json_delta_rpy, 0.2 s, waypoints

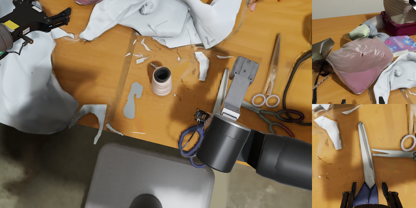R 321 -101 27, 24 -6 -97, -21 -98 0, 51. L 465 305 129, 78 -26 -57, -31 -95 2, 70. Camera 214 9 764, 15 4 -99, 24 -97 -1

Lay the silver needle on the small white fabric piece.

{"right": {"position": {"x": 2.0, "y": 0.0, "z": 11.6}, "rotation": {"roll": 0.0, "pitch": -0.3, "yaw": 0.1}, "grip": 0.74}}
